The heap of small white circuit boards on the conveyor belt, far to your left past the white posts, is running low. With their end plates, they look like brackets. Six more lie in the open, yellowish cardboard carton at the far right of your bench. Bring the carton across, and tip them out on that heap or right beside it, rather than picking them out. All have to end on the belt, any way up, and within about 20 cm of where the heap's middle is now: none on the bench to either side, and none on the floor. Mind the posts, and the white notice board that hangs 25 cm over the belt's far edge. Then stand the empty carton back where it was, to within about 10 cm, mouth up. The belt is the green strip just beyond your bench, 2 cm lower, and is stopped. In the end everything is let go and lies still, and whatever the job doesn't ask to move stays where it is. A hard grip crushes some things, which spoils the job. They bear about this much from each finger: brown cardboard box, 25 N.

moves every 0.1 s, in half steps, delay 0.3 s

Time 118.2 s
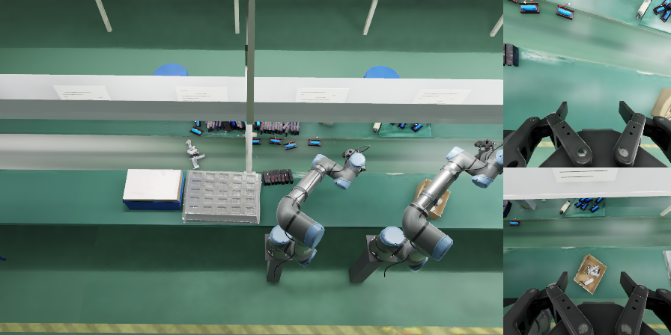C559 R778942523499589546600501499087 L641996532514595528597481515088

L698534509472476465500
L715544498466476464500
L725554487462476465500
L728566473456476467500
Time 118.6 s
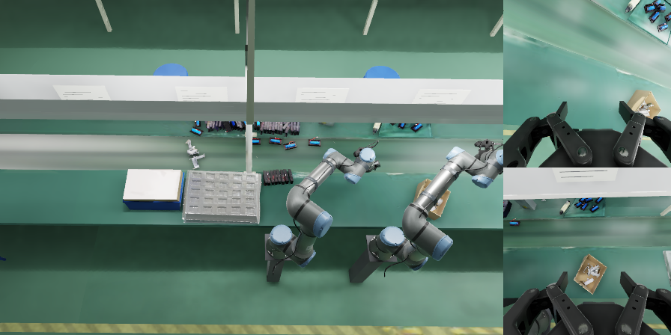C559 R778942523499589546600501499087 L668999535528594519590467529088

L724576457453476471500
L712582442450478474500
L695586430451480478500
L674588424451482482500
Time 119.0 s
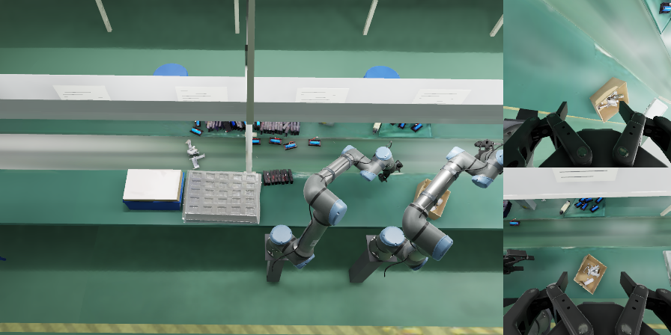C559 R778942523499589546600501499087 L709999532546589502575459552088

L650586420453486488500
L623580423458490492500
L597568431466492494500
L568552446473494497500
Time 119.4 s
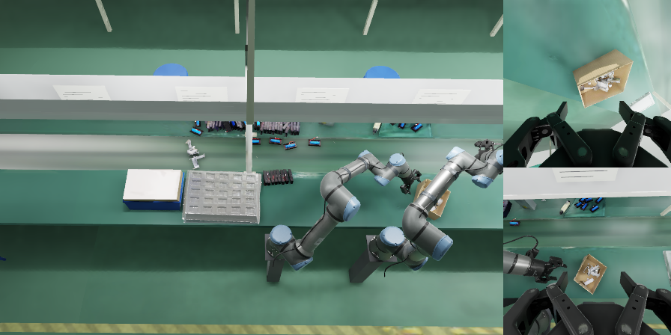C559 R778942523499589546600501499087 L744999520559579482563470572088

L540532465484496498500
L516514485492500499500
L505504498
hold
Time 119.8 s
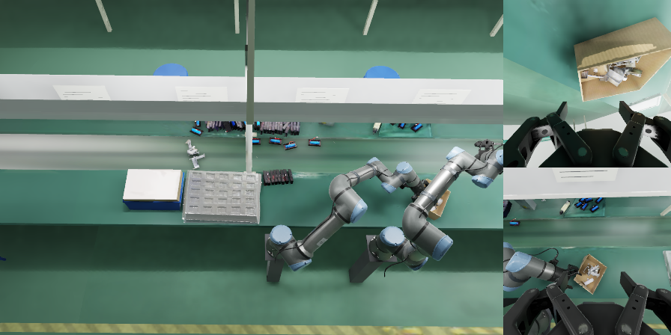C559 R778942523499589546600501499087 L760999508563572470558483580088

hold
hold
hold
L503508492500502500460
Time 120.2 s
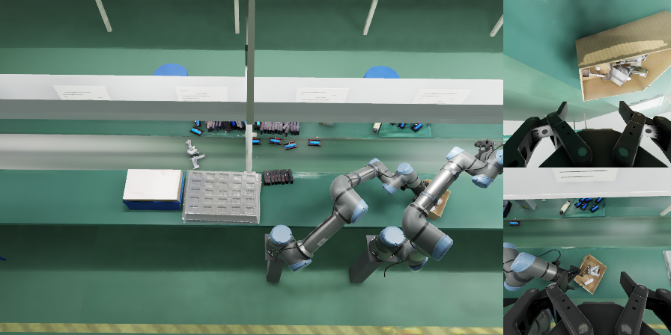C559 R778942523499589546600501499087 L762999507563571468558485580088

L506516483502506501460
L509522476502510501460
L509522474500510500460
L507522475500510500471
L508522473500510500479
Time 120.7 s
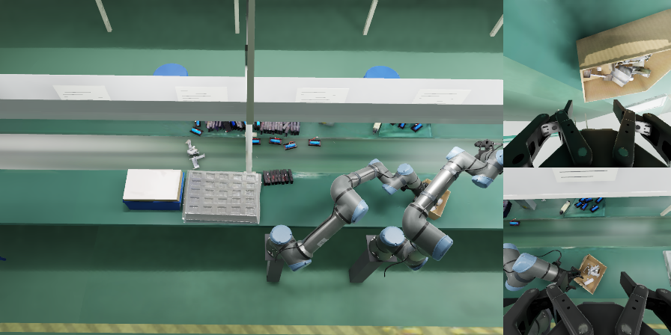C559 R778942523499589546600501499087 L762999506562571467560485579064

L509522474501510498491
L507516481500506500500
L507520487
L507524492
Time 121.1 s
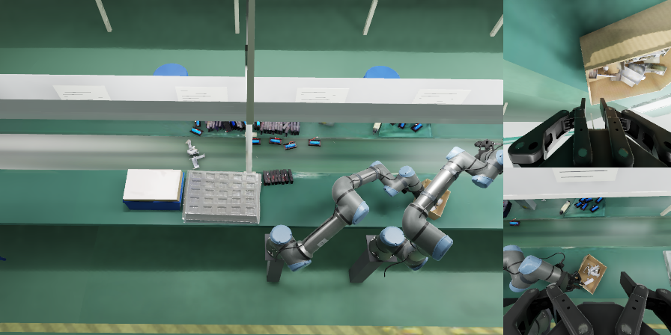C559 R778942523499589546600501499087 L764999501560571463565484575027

L511532493
L511530493
L509530493
L509530493
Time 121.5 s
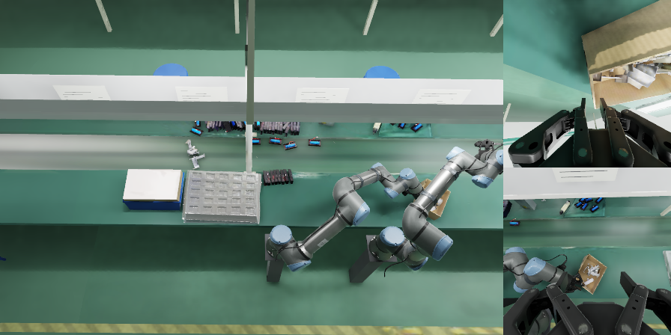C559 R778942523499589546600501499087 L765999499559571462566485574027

L511530493
L511532493
L511532493
L508522494
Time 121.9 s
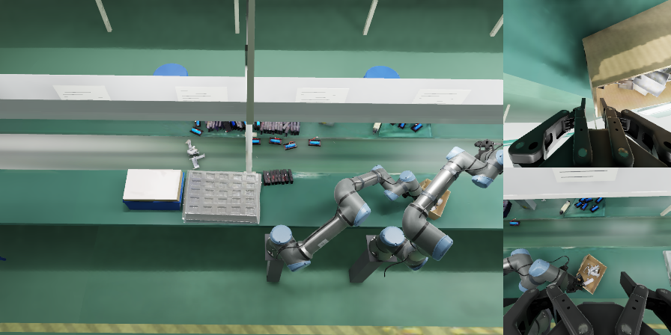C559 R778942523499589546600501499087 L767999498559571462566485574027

L510518497500500500491
L511518500500500500491
L508514501500500500480
L504506499500500500489
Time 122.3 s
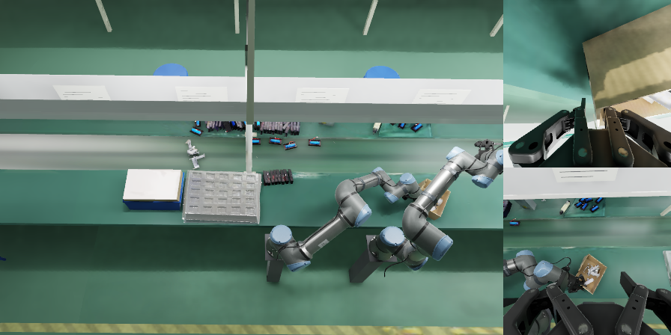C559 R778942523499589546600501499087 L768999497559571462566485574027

L498502499500500500490
hold
hold
hold
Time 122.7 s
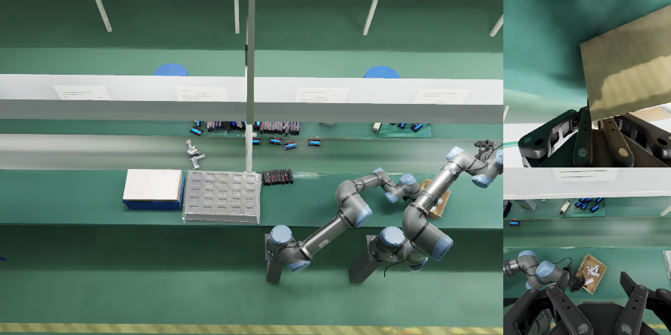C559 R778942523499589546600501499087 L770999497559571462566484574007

hold
hold
hold
hold
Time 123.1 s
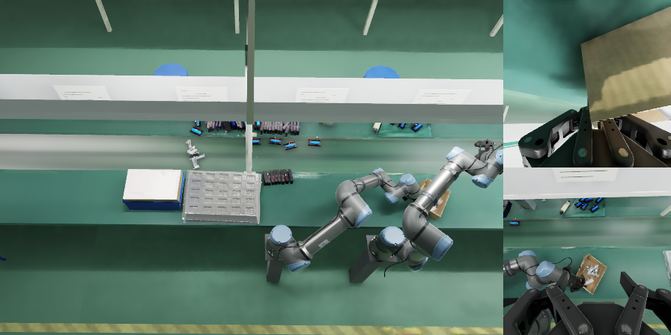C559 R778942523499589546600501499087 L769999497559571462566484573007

L500488500499500497500
L501476498497500497500
L501464498496500494500
L502460501496500494500
L501460503496500492500
L501460503496500494500
L502458501496500492500
L502462501496500494500
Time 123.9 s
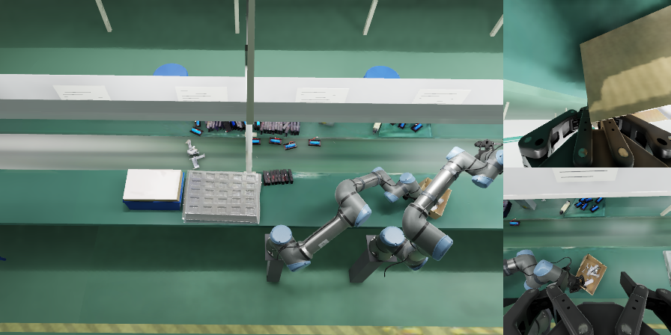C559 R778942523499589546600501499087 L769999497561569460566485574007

L502474501
L501486503
L501492503
L501492503
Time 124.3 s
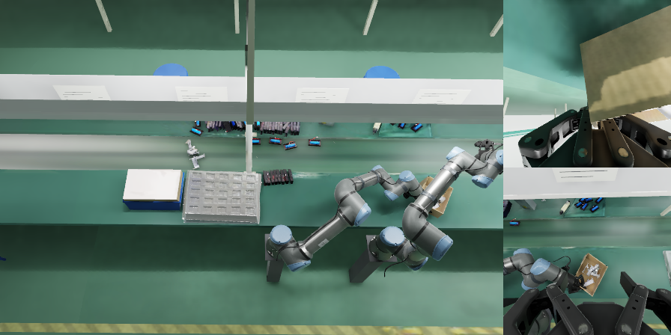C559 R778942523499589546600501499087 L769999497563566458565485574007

L502492501
L502492501
L502494501
L502496501
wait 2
